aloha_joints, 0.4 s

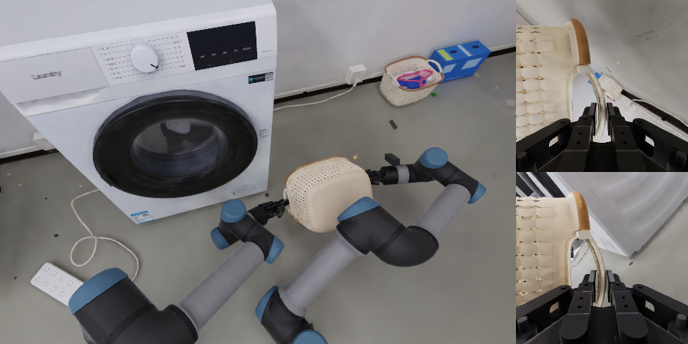R joints -245 -36 46 -22 -50 230, 502 -641 213, 26 95 -16, 69 -30 -66, 12. L joints -236 -63 90 -12 -256 -39, 481 -329 215, 33 -91 -24, 64 40 -65, 12. Camera 78 -111 1196, 49 -14 -86, -28 -96 0
[-4.125, -1.101, 1.565, -0.212, -4.471, -0.677, 0.14, -4.282, -0.636, 0.805, -0.387, -0.877, 4.008, 0.14]

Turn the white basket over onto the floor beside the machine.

[-4.125, -1.034, 1.465, -0.100, -4.443, -0.824, 0.13, -4.288, -0.626, 0.784, -0.479, -0.901, 4.232, 0.11]
